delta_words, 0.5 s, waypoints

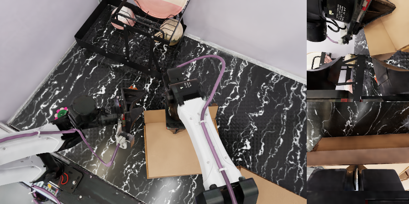R 70 677 153, -2 100 1, 100 2 3, 0. L -42 608 226, 96 20 21, -10 91 -39, 78. Camera 750, -1 94 35, 100 1 0

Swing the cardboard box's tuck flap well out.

R right 1 down 15 near 12 tipnear 4 ccw 1 tipright 1 L down 8 near 13 tipnear 2 cw 1 tipleft 3 open 1
